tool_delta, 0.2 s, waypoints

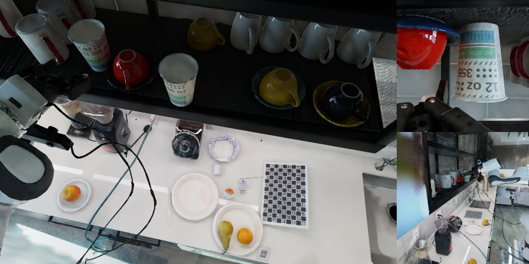R -298 453 420, 26 35 90, -96 0 27, 88. Camera 1199, -1 88 47, 100 1 0

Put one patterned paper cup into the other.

R499498508498500499501
